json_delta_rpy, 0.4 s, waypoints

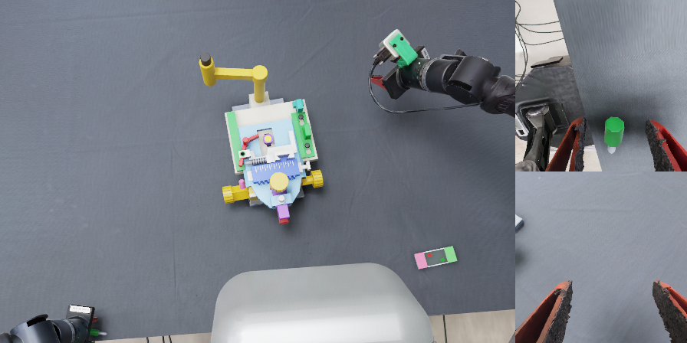R 595 -269 169, 55 34 -77, 59 -80 7, 55. L 125 407 15, -2 -5 -100, 97 -22 -1, 44. Camera 169 47 1035, 26 -3 -97, -10 -99 0

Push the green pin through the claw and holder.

{"right": {"position": {"x": -0.6, "y": 0.9, "z": 0.1}, "rotation": {"roll": -0.1, "pitch": -0.1, "yaw": -0.3}}, "left": {"rotation": {"roll": 0.0, "pitch": -0.1, "yaw": -0.1}, "grip": 0.00}}
